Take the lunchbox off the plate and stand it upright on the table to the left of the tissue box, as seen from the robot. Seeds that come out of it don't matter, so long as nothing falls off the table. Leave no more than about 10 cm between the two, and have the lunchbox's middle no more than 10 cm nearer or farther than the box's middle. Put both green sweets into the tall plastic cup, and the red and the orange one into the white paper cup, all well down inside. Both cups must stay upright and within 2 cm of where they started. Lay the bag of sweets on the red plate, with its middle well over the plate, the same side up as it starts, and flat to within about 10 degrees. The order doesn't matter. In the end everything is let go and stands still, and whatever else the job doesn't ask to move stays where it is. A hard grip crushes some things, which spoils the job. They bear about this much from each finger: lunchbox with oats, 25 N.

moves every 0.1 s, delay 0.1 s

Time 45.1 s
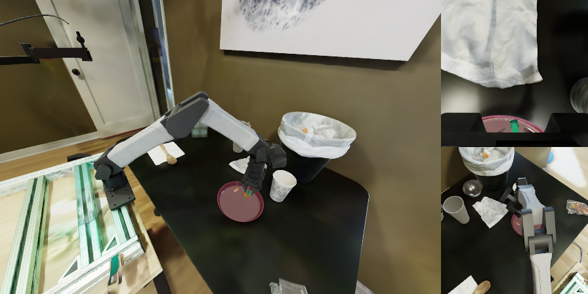C534 R537629354512595528590502456026

R501499501501500500480
R501499501501500500480
R500499501501500500492
hold
R501479500502501497500
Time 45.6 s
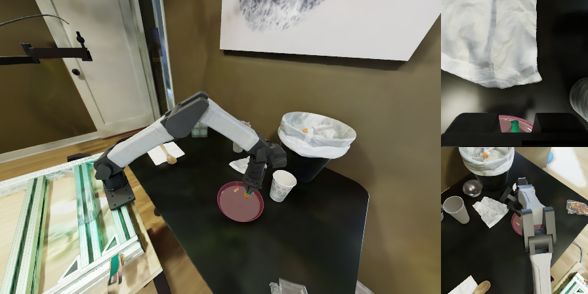C534 R537629354512595528590502456009

R502459499504502494500
R498441503507504492500
R499424508509506490500
R499418526510508488500
R495423542511509488500
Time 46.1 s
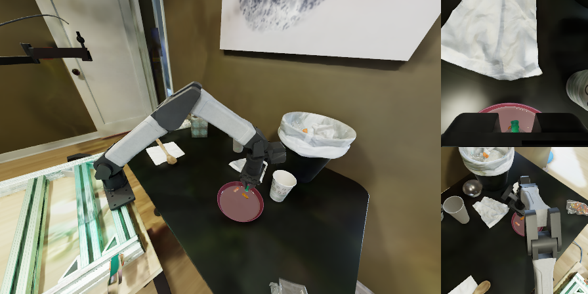C534 R534619354515594532588502453009

R490438546511508491500
R486451548510506494500
R486458543509506496500
R487458538508507495500
R489454537508508494500
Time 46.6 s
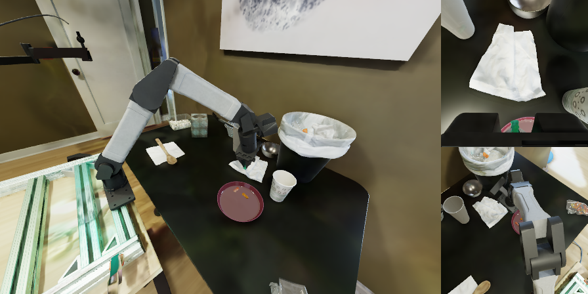C534 R531603369526588540584499446009

R489451538508507494500
R490450538508507493500
R490452536508508493500
R488454535508508494500
R487454534507508494500
